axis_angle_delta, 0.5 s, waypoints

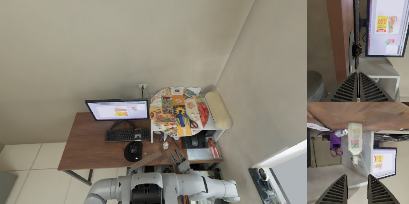R 329 -210 152, 86 50 -2, -50 86 0, 46. L 244 152 30, 97 -26 -4, 4 -1 100, 2. Camera -126 -26 1398, 63 -3 -77, -5 -100 -1

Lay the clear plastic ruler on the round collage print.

right position: 0.0 0.0 0.0; rotation: -0.99 0.09 -0.14 0.1; gripper: 4.8
left position: 0.7 -0.1 2.2; rotation: -0.35 -0.94 -0.02 2.3; gripper: 0.0
